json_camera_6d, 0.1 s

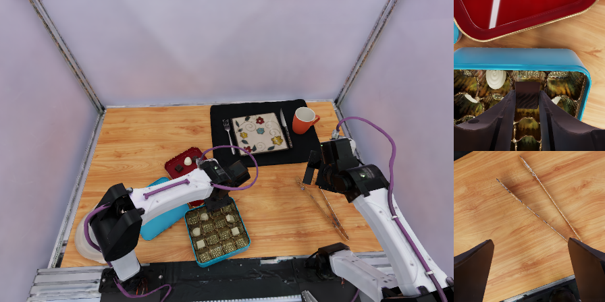R 304 95 767, 20 -3 98, 95 24 -19, 84. L -38 183 827, -15 26 95, 94 -27 22, 26. Camera 874, 1 -55 -83
{"right": {"position": [0.304, 0.095, 0.767], "rotation": [0.235, -0.969, -0.074, 0.951, 0.245, -0.188], "gripper": 0.084}, "left": {"position": [-0.038, 0.183, 0.827], "rotation": [-0.316, -0.926, 0.204, 0.937, -0.272, 0.217], "gripper": 0.026}}

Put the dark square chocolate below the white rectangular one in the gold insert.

{"right": {"position": [0.304, 0.095, 0.767], "rotation": [0.235, -0.969, -0.075, 0.951, 0.245, -0.188], "gripper": 0.084}, "left": {"position": [-0.033, 0.189, 0.842], "rotation": [-0.315, -0.928, 0.201, 0.941, -0.278, 0.194], "gripper": 0.014}}
